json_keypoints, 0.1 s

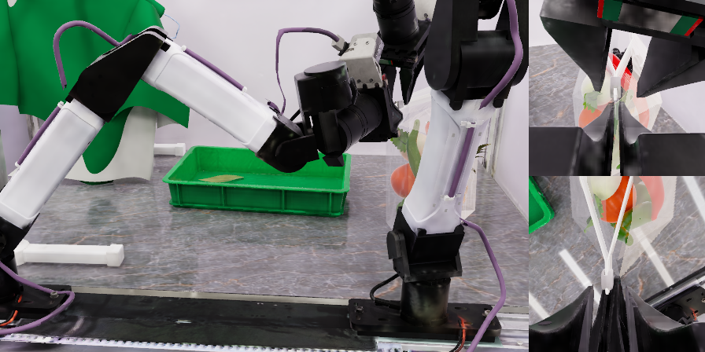R 236 -282 279, 45 -28 -84, -55 -83 -2, 27. L 226 -275 246, 85 -51 14, -53 -83 18, 2. Camera -733 -149 489, 93 8 -35, 9 -100 0
{"right": {"points": [181.9, -247.5, 380.3, 249.5, -261.9, 279.4, 223.4, -301.3, 278.6]}, "left": {"points": [124.8, -213.8, 228.2, 220.6, -284.3, 247.6, 232.2, -266.1, 243.5]}}

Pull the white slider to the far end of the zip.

{"right": {"points": [189.1, -252.2, 372.8, 257.8, -266.9, 273.1, 233.5, -304.0, 271.7]}, "left": {"points": [124.8, -213.8, 228.3, 221.1, -283.5, 247.5, 231.7, -266.9, 243.8]}}
